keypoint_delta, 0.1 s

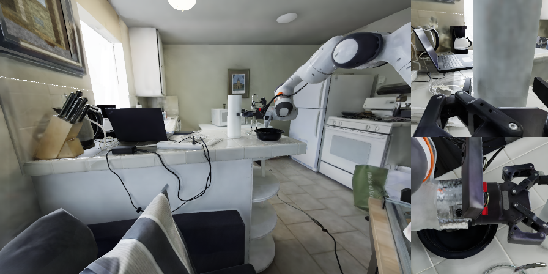R 213 92 1072, -93 0 36, 36 0 93, 87. Camera 251, -1 22 98, 100 4 0

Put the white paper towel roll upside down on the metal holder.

R494501503502500504499500496
